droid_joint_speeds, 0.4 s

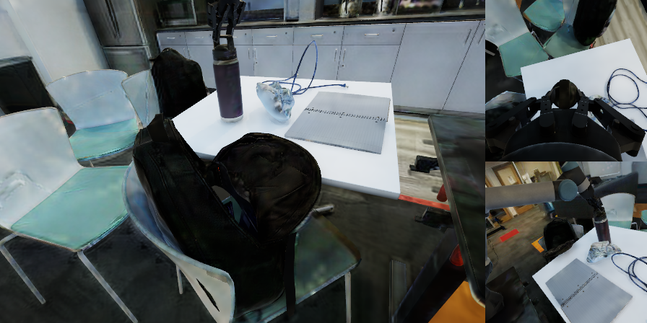R joints -202 -56 71 -127 -88 -5, 799 -167 278, 36 -11 -93, -28 -96 0, 46. Camera 381 532 369, 40 -71 -57, -89 -44 -8

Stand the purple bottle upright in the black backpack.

[0.00, 0.01, 0.00, -0.01, 0.00, 0.00, 0.98]
